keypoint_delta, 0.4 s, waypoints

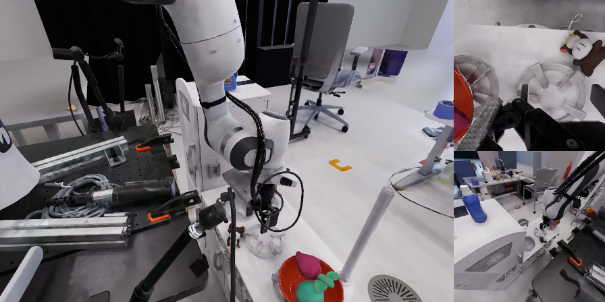R 88 590 494, -8 99 -13, -47 8 88, 74. Camera 701, 0 55 83, 100 0 0

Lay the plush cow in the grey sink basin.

R444515552528503518471495457
